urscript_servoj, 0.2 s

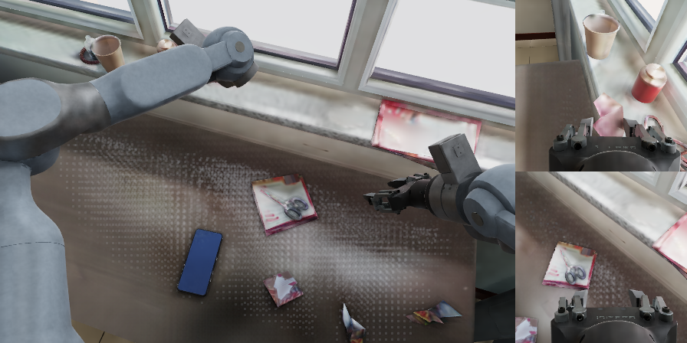R joints -89 -58 47 112 121 -20 -11, 504 -130 258, 37 37 -85, 71 -70 0, 59. L joints 138 58 -97 -66 -154 -24 -87, 672 399 221, 26 63 -73, 96 -27 11, 43. Camera 123 1 916, 46 15 -87, 31 -95 0
servoj([-1.5452, -1.0151, 0.8196, 1.9488, 2.1181, -0.3500, -0.1990]) # right
rq_move(110) # right
servoj([2.4109, 1.0173, -1.6864, -1.1479, -2.6907, -0.4206, -1.5124]) # left
rq_move(149) # left

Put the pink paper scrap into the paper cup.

rq_move(108) # right
servoj([2.3932, 1.0076, -1.6852, -1.1696, -2.6888, -0.4198, -1.5242]) # left
rq_move(160) # left
